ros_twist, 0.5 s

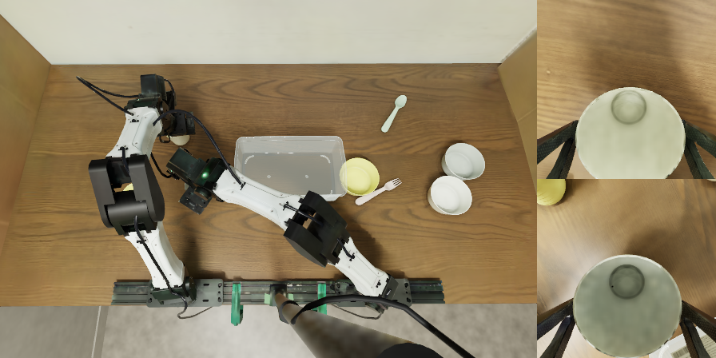R 283 218 72, 18 30 -94, 87 -50 1, 93. L 471 316 71, 32 5 -95, 14 -99 -1, 93. Camera 32 31 911, 32 0 -95, 0 -100 0

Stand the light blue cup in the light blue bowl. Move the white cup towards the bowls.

right_twist: {linear: {x: 0.001, y: 0.003, z: -0.004}, angular: {x: -0.01, y: 0.00, z: 0.00}}
right_gripper: {position: 0.093}
left_twist: {linear: {x: -0.001, y: -0.001, z: 0.000}, angular: {x: 0.00, y: 0.00, z: 0.00}}
left_gripper: {position: 0.093}
